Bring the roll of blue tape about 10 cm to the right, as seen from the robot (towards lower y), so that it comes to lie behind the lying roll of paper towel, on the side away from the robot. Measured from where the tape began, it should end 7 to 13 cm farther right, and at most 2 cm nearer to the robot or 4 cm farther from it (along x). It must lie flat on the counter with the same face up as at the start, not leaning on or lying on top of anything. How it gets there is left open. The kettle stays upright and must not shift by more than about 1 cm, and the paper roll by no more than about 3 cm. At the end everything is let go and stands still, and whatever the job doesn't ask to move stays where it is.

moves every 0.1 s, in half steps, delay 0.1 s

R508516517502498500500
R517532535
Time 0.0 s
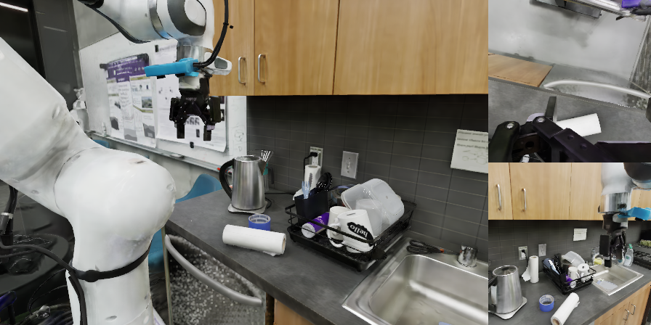C513 R468527419494599489418502557089e425453318

R527550554504496499490
R533562565502494498490
R537568570502494498492
R533552553
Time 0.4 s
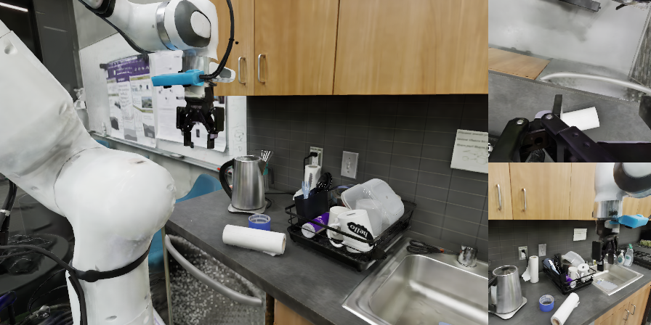C513 R471533426495599491417501556078e427451322

R537550554500496498494
R542548558503494496494
R547552567503494496495
R541538554501494496500
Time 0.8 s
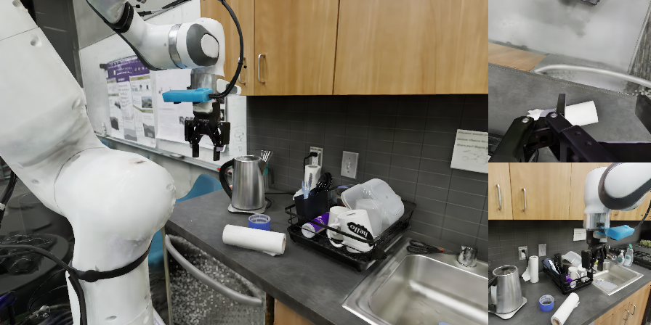C513 R475543435495600492417500555073e433448332

R542542558501494496493
R544544565501494496493
R547550571503494496493
R540540558500494498500
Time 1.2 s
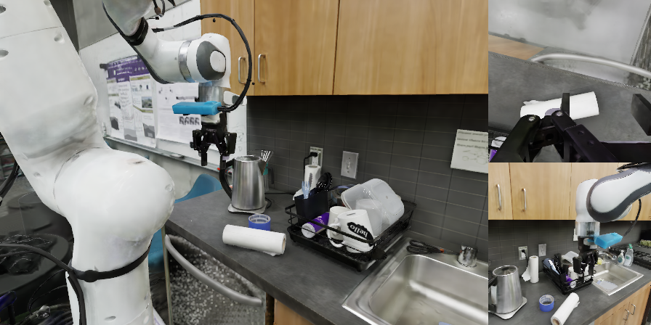C513 R479550442496600493416500554065e439447341

R542544560500494498494
R545546567503494496494
R548552573503494496500
R540542560
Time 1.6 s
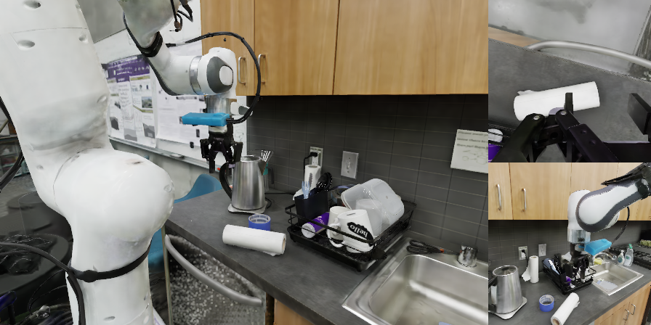C513 R482557449496600494415500552059e445446349

R540544562500496498493
R541548568503496496493
R546552575503496496495
R538542562
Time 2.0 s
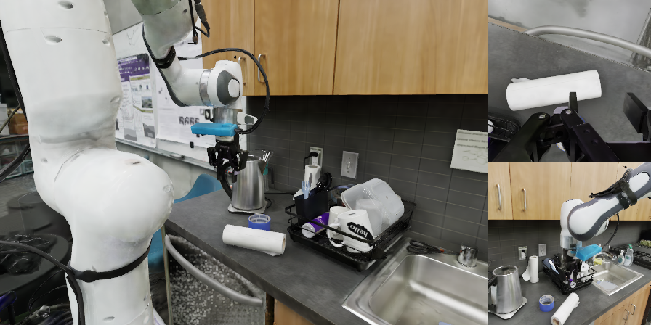C513 R486564457497600495413500550052e452448358

R540546564502500498494
R541548568503500496494
R546554575503500496495
R538544562
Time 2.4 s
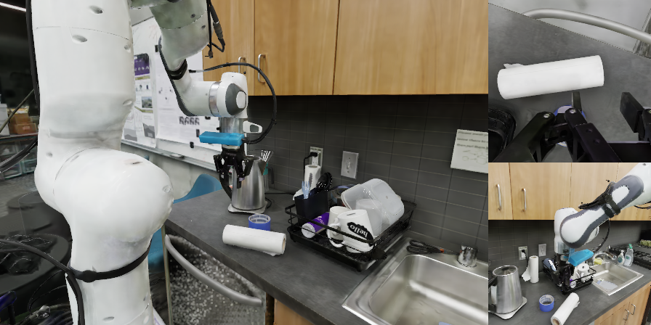C513 R491571465497600496412499548046e459450367

R539548566503500496495
R543550571503500496495
R548556577
R540544562
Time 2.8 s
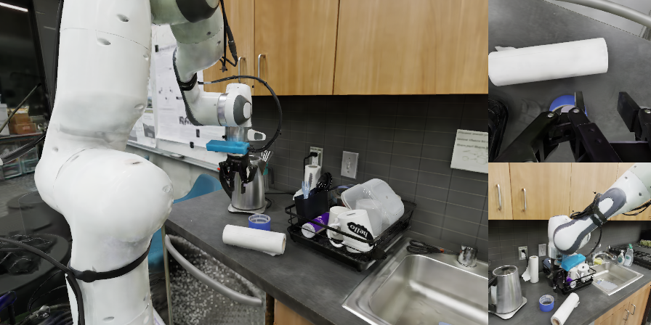C513 R495580474498600497412499547041e466456376

R542548564503500496500
R543552569
R544554575505500495500
R538546564
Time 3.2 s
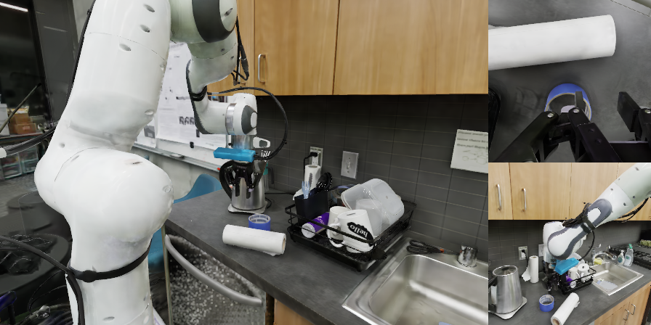C513 R499587482498600498411499546041e472461384

R534544559
R533536553
R532530549503500494500
R528526544
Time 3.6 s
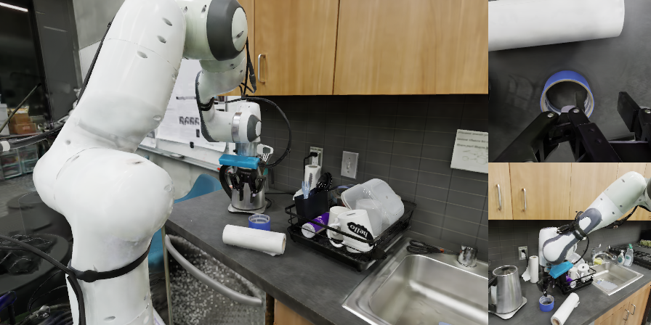C513 R502593487497600498411498545041e476467389

R527522538
R524518534
R524514530
R522512527
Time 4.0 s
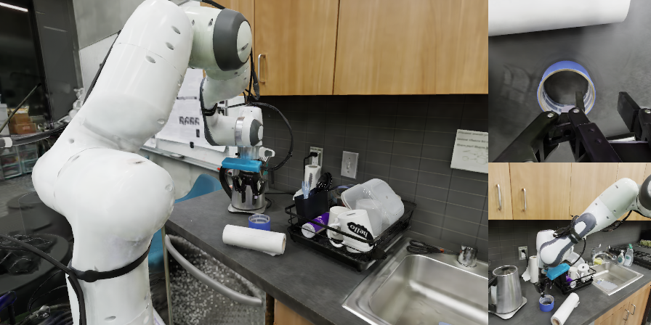C513 R504596492497600499411498545041e478471393

R523512525
R521512523
R520508519
R516506514
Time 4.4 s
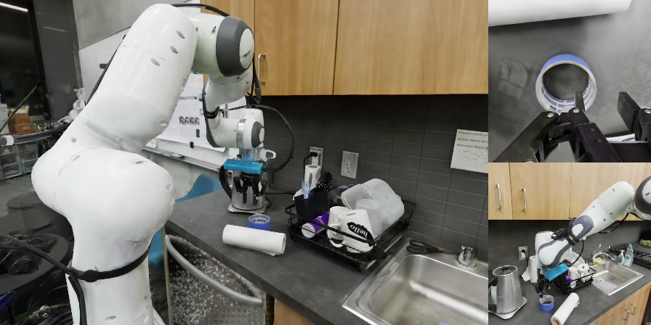C513 R505598494497600500411498545041e479473395

R515502510
R515500508
R515498506
R515498506
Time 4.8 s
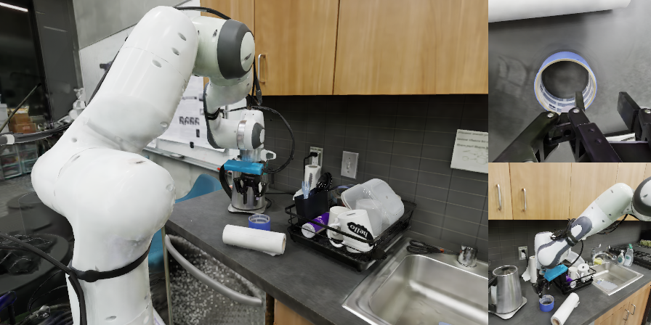C513 R505599495498600500411498545041e479474396

R511498506
R506500503
hold
hold
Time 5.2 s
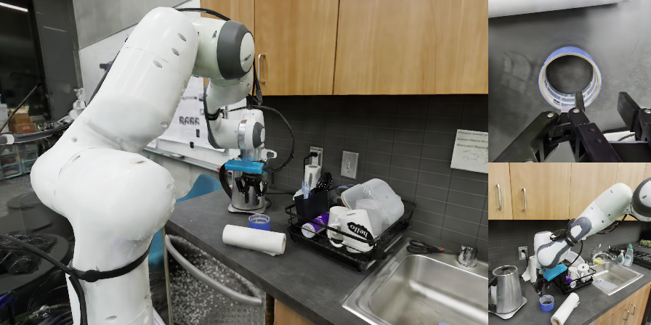C513 R507598496500600500411500546041e479474396

hold
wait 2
R493528505
R488556511
R484576516
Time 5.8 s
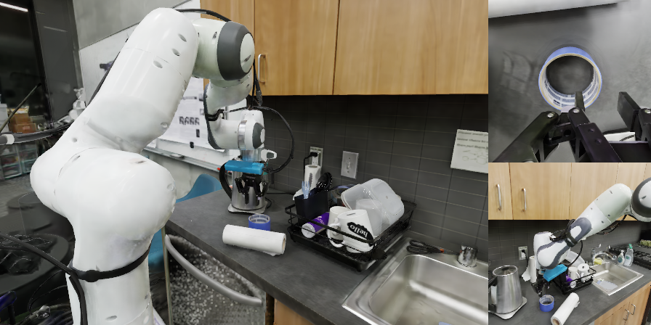C513 R506601495500600499411501546041e479476398

R487592518
R496600518
R502600514
R504580513
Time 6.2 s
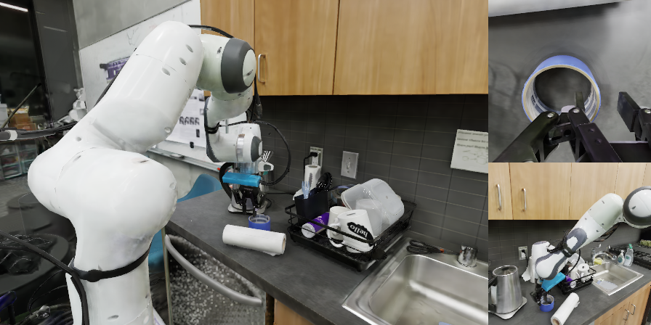C513 R504614496500600497411501545041e480482402

R504550513506500501460
R504522513506500499460
R504502513506500499463
R503494510504500499473
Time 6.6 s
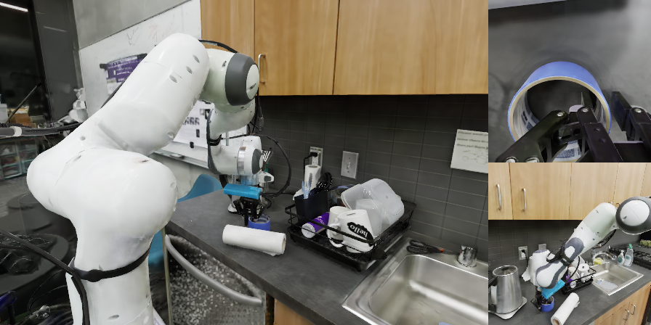C513 R505621496499600498411500545017e482487405

R501494508504500499484
R499496506504500499494
R499498504502500500495
R500498500502500500495
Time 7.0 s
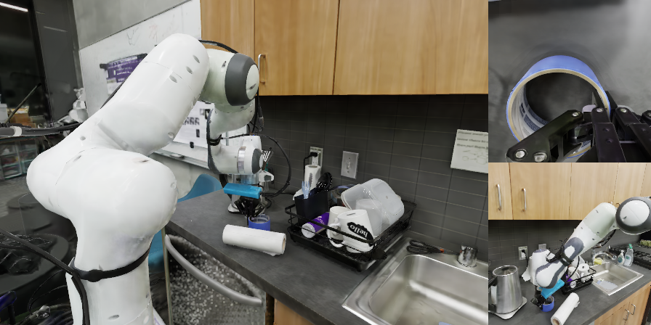C513 R505621498500600499411500545005e482487405

R500500498500500500495
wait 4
R498480498
R498462498
R511436495
R521414491
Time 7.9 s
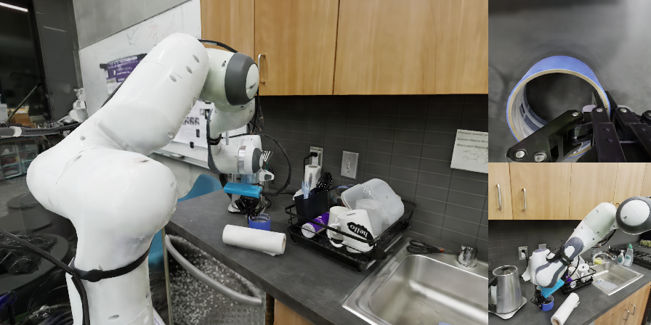C513 R506619499501600501411500545005e481485404

R518428486
R508448483
R499472482497498506495
R490490483497496506495
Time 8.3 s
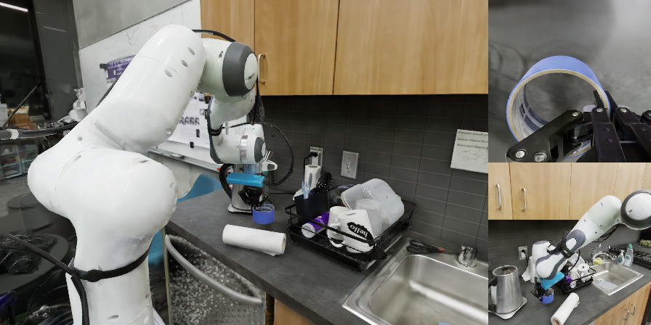C513 R509610499503600501411502546005e481482402

R488494482497496508495
R488492484497496506495
R490490486497498506495
R493490491
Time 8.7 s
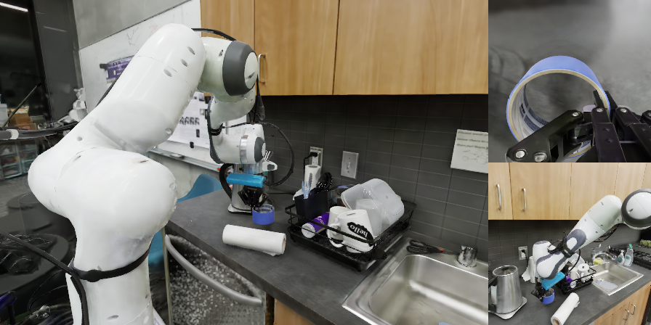C513 R509611498502600500411501546005e481482401

R495492495
R496496497
hold
hold
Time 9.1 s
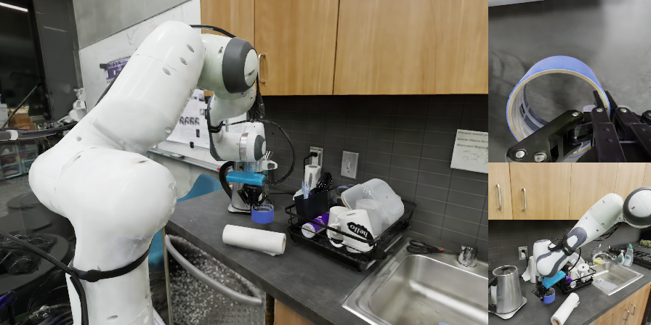C513 R508609497500600500411500545005e481480401

hold
hold
R501500504
R501500504
R501500504
R501500504
R501500504
R501500504
R501500504
R501500504
R501500504
R501500504
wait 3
R525504497
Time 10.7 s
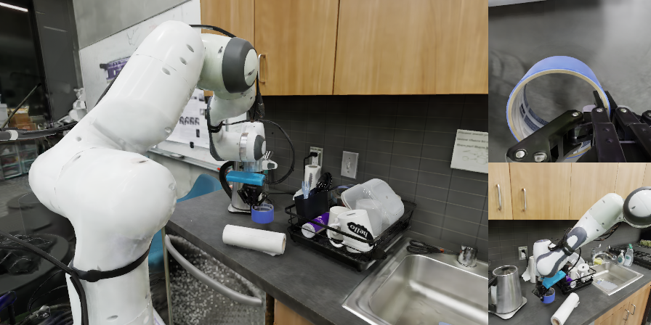C513 R508609497500600500411500545005e481480400

R547504494
R576508490
R592512489
R580516491
R565530495
